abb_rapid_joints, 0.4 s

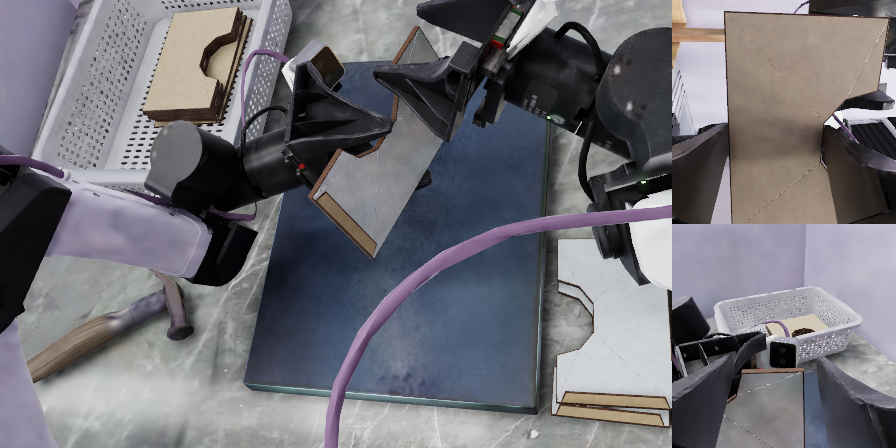R joints 17 92 43 72 -46 17, 363 -58 278, 40 87 27, 91 -42 0, 61. L joints -28 120 49 88 49 -112, 315 -33 198, 19 -96 20, 11 23 97, 67. Camera -19 -189 717, 43 33 -84, 13 -95 -30
T_ROB_R: MoveAbsJ [16.6,92.5,43.1,72.0,-45.5,17.2], vmax, fine, tool0;
T_ROB_R: g_MoveTo 61.5;
T_ROB_L: MoveAbsJ [-28.5,120.4,49.5,88.1,49.1,-112.4], vmax, fine, tool0;
T_ROB_L: g_MoveTo 67.4;

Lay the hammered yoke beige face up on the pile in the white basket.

T_ROB_R: MoveAbsJ [14.2,89.1,41.5,67.8,-48.5,16.3], vmax, fine, tool0;
T_ROB_R: g_MoveTo 61.9;
T_ROB_L: MoveAbsJ [-28.1,120.2,49.2,89.1,48.8,-113.1], vmax, fine, tool0;
T_ROB_L: g_MoveTo 26.9;
